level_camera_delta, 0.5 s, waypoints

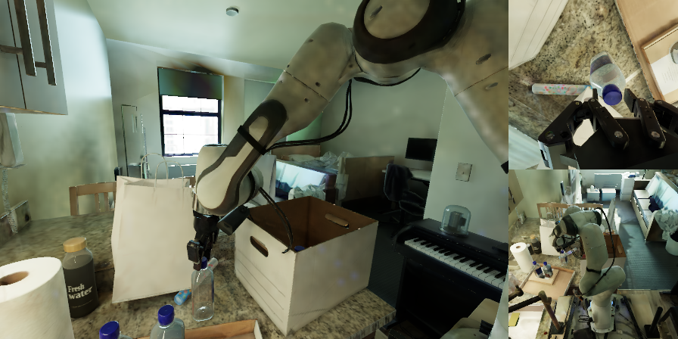R -142 385 570, -13 99 4, -31 0 -95, 48. Camera 558, 0 19 98, 100 -3 0

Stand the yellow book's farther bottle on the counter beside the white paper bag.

R510431496500500500513
